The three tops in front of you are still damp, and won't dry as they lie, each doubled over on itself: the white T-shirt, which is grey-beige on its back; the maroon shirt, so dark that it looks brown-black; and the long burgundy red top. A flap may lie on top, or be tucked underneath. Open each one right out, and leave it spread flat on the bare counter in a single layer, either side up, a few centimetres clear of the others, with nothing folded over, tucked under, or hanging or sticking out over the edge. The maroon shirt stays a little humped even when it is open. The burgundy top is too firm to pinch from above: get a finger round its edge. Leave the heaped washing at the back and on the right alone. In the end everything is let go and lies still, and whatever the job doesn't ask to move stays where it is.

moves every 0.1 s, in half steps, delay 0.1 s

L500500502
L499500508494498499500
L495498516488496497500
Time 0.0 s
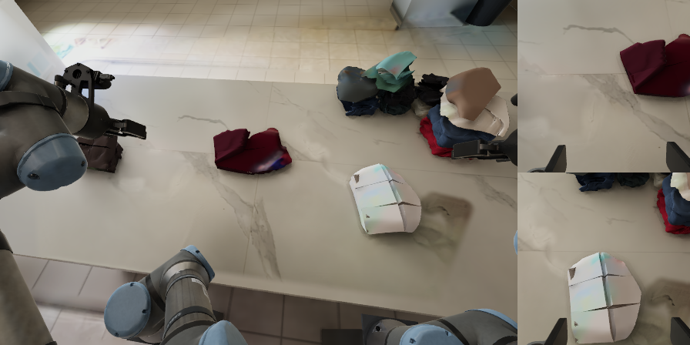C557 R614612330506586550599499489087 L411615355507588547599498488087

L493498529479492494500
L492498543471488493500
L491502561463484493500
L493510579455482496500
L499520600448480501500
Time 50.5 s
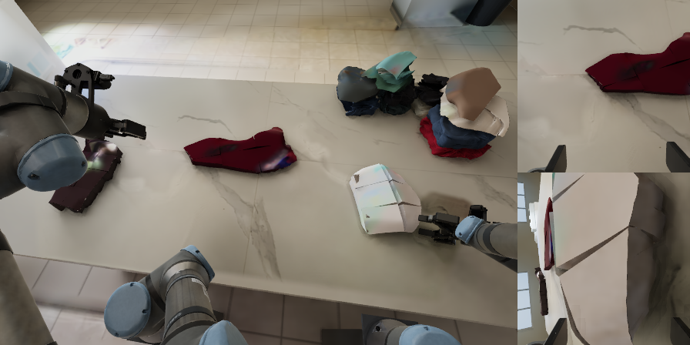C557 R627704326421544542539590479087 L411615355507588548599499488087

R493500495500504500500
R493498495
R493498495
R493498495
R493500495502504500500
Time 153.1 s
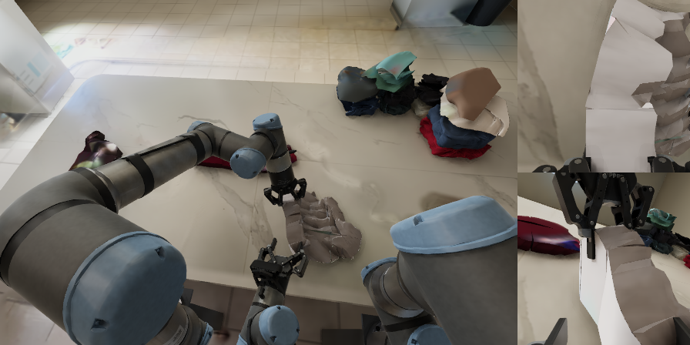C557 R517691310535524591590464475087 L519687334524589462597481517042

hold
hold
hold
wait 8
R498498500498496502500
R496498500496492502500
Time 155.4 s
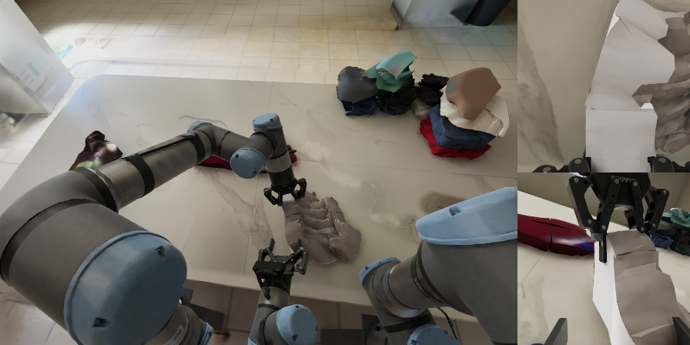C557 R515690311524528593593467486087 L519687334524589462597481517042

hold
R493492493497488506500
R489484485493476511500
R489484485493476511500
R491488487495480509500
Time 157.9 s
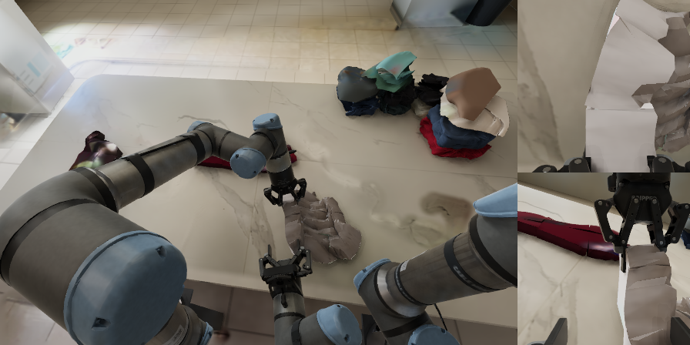C557 R511684306500535594596475510087 L519687334524589462597481517042

R498496498
hold
hold
hold
hold
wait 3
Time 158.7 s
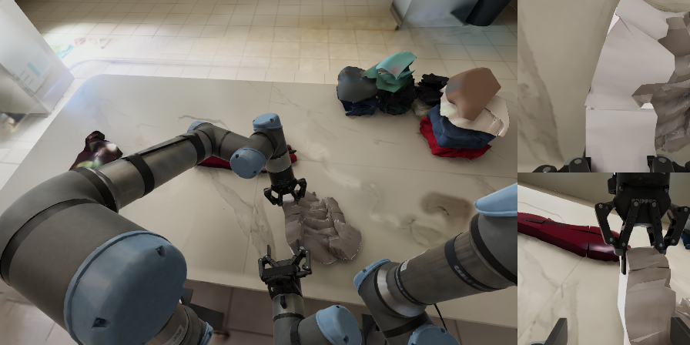C557 R511683306500535594596475510087 L519687334524589462597481517042

hold
R501490492 L494502503499500494490
R501482486 L490506505499500488490
R500472478 L485510507500500482490
R499466472 L481512508500500478490
R499468472 L481512508500500478490
R499466470 L481512508500500478490
R499464472 L481514510500500476490
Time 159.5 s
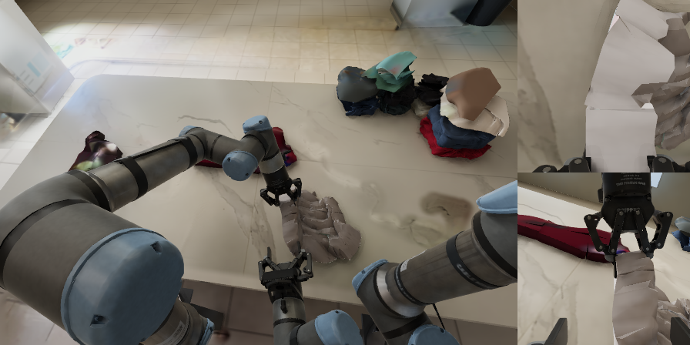C557 R511679302500535594596474509087 L517689335533586462594471517042

R499462470 L479516510500500476490
R499460470 L479516510500498474490
R500466476 L481514508500498478490
R502464476 L481516508500498478490
R504464478 L481518508502500476490
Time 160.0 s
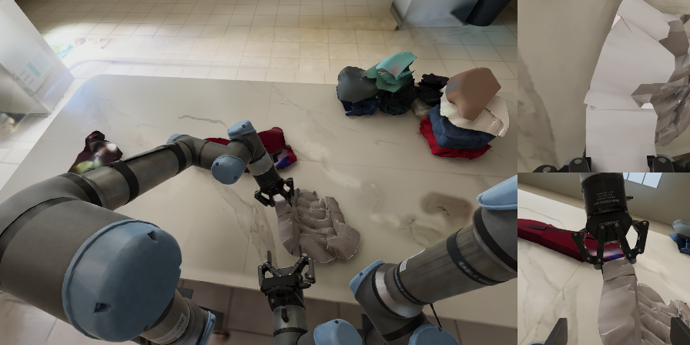C557 R511673298500535594596475509087 L513691337545581462589459517042

R504460476 L481520508502500474490
R504462478 L481520508502500474490
R504460478 L481520508501500472490
R504460478 L481522508501500472490
R506458477 L481524508499500470490
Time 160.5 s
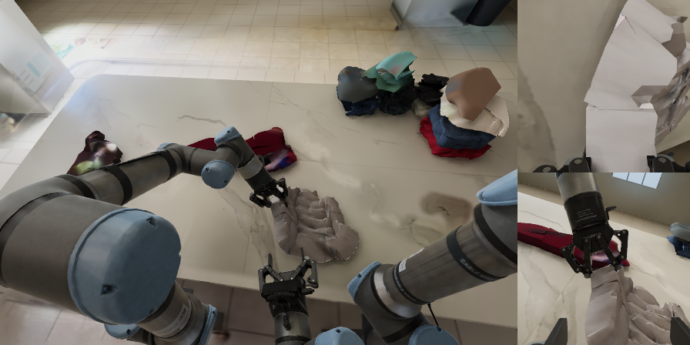C557 R512668295500535594596475509087 L511694337554575462584448517042

R506460477 L482524506499500472490
R506460477 L482526506499500472490
R506458477 L482526506499500472490
R506458477 L482528506501500472490
R504460478 L482526506500500474490
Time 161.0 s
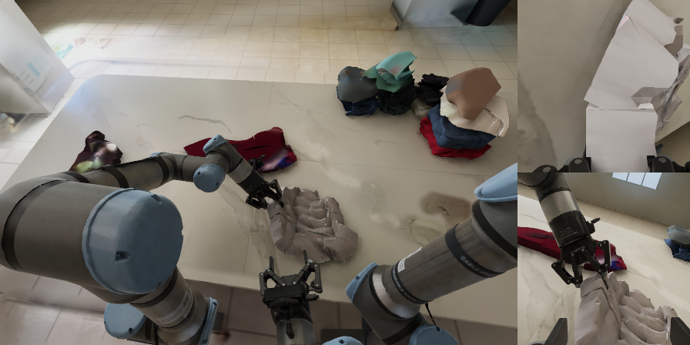C557 R513662292500535594596475509087 L508697338565566462575436517042

R503470484 L480530504501500470490
R501480490 L478534504501500468490
R501488494 L478538504501500466490
R500494496 L484534501500500474534
R500496498 L490528501498500482534
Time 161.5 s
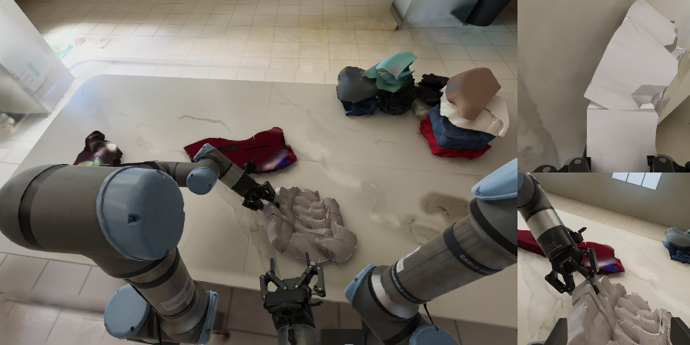C557 R513658290500535594596475509087 L505701339575555463563424516042

L496522500497500490534
L498520500498500496534
L500514500498500498531
L500506502500498498515
hold
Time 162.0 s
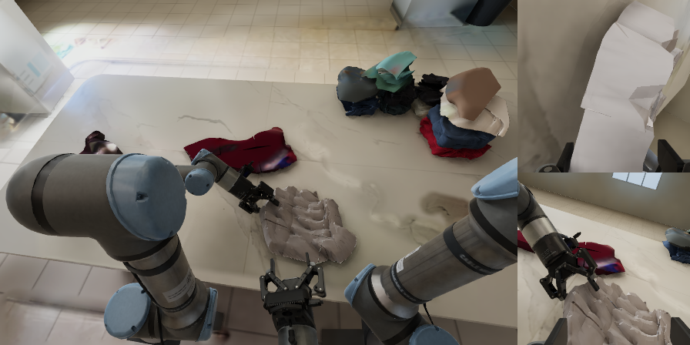C557 R513658290500535594596475510087 L505703339577551463560422516076

hold
hold
hold
hold
hold
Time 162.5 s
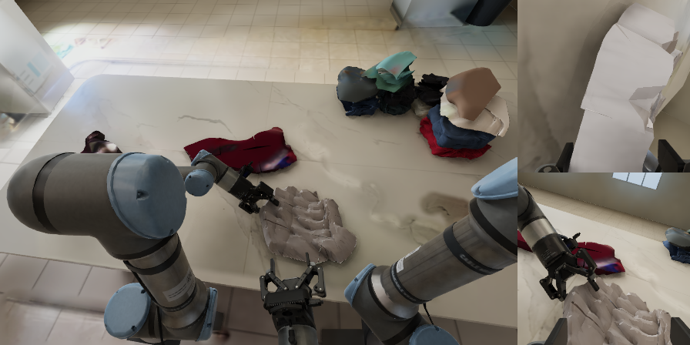C557 R513658290500535594596475510087 L505703339578551463560421517076

hold
L490500501
L482500502
L474502502
L470502503
L470500503
L472500503
L474500502
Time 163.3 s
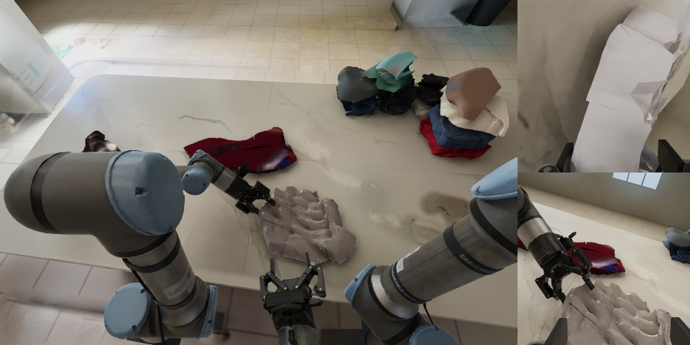C557 R513658290500535594596475510087 L501704340578551463560422517076

L476500502
L478500502
L480500502
L482498502
L484498501
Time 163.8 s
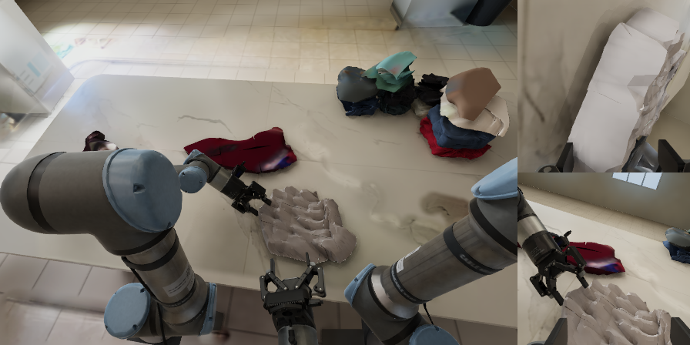C557 R513658290500535594596475510087 L497704340578551463560422517076

L486498501
L488498501
L488498501
L488500501
L490500501
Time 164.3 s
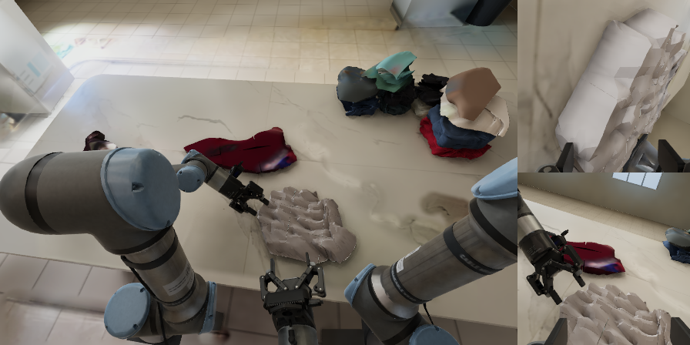C557 R513658290500535594596475510087 L495704340578551463560422517076

L490500501
L492498501
L492498501
L492498501
L492498503
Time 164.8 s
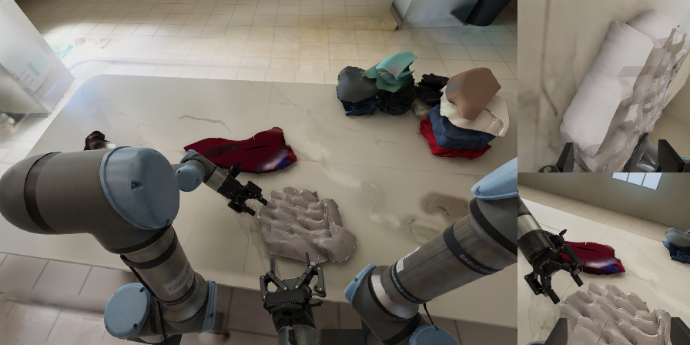C557 R513658290500535594596475510087 L494704340578551463560422517076

L490498503
L490498503
L490498503
L492498503
L494498503
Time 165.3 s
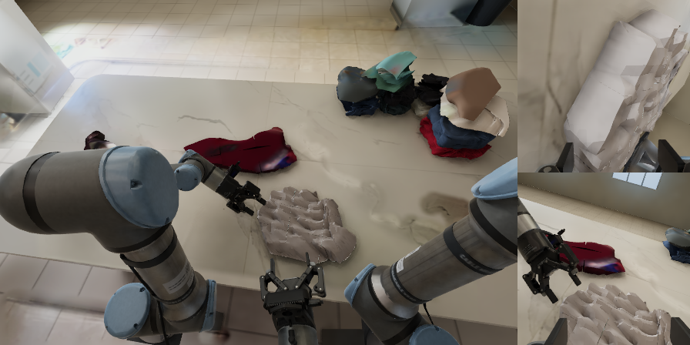C557 R513658290500535594596475510087 L493704341578551463560422517076

L496498502
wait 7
L493494509504500502500
L471474531514500505500
L436444566529498509500
L391402602546494518500
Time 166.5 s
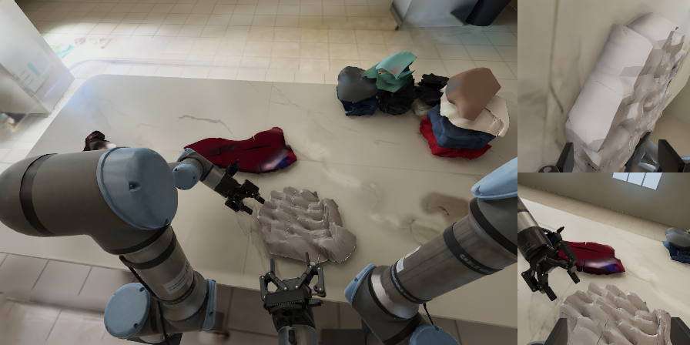C557 R513658290500535594596475510087 L490702343577553465561422514076

L343360629563492526500
L365378605552492523500
L331346608563490532500
L298312599570488544500
L332342573558490537500
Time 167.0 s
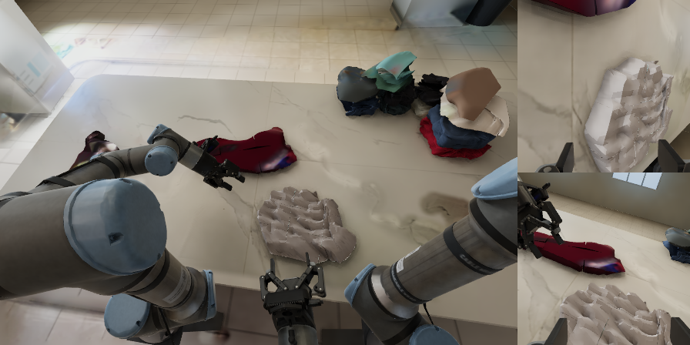C557 R513658290500535594596475510087 L469682360570570487570429494076

L303308560565486548500
L353354535545488536500
L327320520552484547500
L309290495555480557500
L344326488547484548500
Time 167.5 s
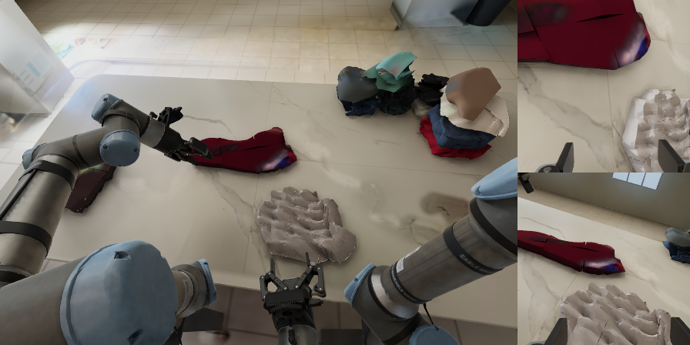C557 R513658290500535594596475510087 L442656368552584514585451481076

L338306464547480558500
L348302441544478560500
L359302424542476562500
L380320418535478559500
L411360428526482546500
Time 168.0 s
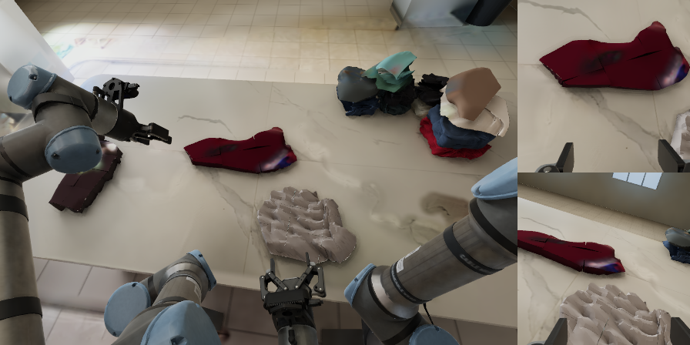C557 R513658290500535594596475510087 L418626361522589540597484483076

L445408449517488531500
L469446469510492517500
L484472483505496510500
L493488493
L496496496
